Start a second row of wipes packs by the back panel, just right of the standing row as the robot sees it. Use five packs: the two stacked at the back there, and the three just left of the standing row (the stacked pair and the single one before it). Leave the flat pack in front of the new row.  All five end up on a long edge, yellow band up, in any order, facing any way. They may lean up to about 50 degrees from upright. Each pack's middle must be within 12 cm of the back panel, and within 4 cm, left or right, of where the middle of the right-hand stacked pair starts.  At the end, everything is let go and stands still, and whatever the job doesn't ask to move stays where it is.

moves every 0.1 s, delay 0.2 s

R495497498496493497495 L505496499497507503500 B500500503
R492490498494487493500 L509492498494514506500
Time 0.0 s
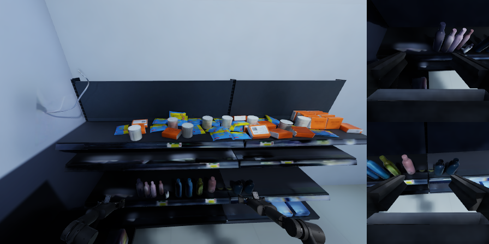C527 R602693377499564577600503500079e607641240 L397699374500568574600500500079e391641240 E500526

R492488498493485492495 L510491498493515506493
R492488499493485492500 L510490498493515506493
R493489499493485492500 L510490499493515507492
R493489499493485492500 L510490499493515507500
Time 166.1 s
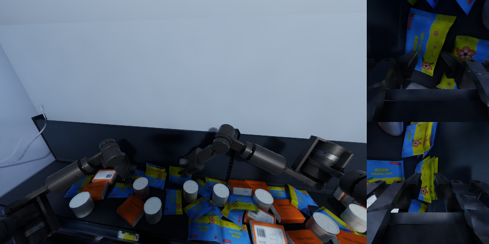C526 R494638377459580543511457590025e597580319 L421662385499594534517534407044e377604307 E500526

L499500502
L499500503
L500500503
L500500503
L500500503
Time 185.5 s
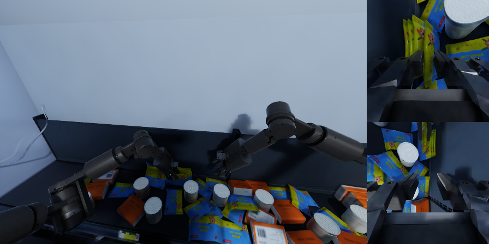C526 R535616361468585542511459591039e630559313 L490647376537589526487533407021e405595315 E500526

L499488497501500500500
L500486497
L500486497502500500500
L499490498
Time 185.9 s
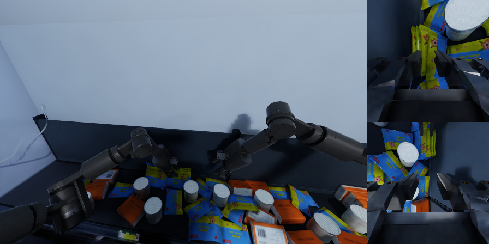C526 R535616361468585542511459591039e630559313 L490641376538588529488536408025e404595315 E500526

L495493498e499504498
L491493496e497505498
L490492496
L492493497
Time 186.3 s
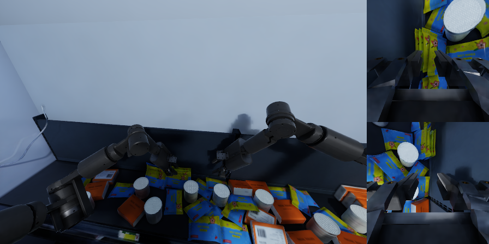C526 R535616361468585542511459591039e630559313 L489636375538587531488538408025e404594316 E500526

L491496497
L488496496
L487496496500499501500
L489497497
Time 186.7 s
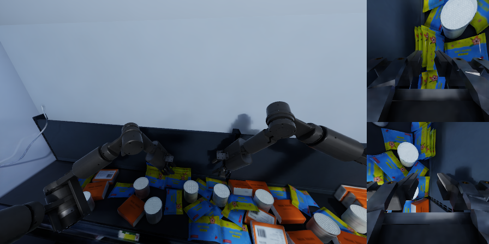C526 R535616361468585542511459591039e630559313 L485633373538587531488538408025e401594316 E500526

L489498497499499501505
L487499496499498502505
L487498496
L489498497500499502500
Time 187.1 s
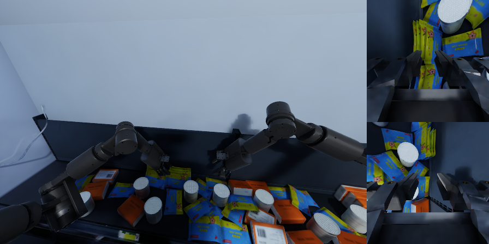C526 R535616361468585542511459591039e630559313 L480632372536588531489537408027e398594315 E500526

L488499497e499503499
L487499496500499502500e498504498
L487500496500498502500
L489499497500498502500
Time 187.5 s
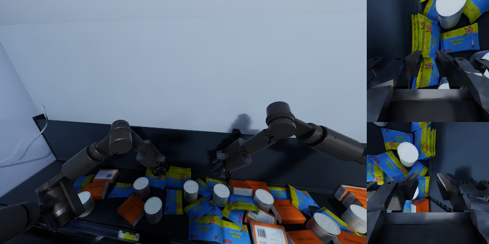C526 R535616361468585542511459591039e630559313 L474631370533589531489536407028e396595315 E500526

L488500497
L487500497499499502500
L486499497499498502500
L488500497
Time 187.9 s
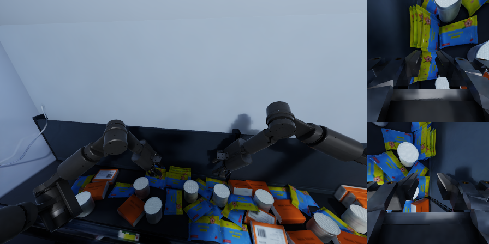C526 R535616361468585542511459591039e630559313 L468631368529590531490535407028e394595315 E500526

L488500497500499502505
L487501496500498503505
L487501496
L489501497500499501500
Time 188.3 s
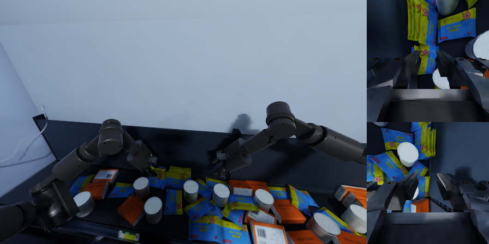C526 R535616361468585542511459591039e630559313 L463630367526591532491535407030e391595315 E500526

L488501497500499502500
L487501497500499502500
L486501497499498502500
L488501497
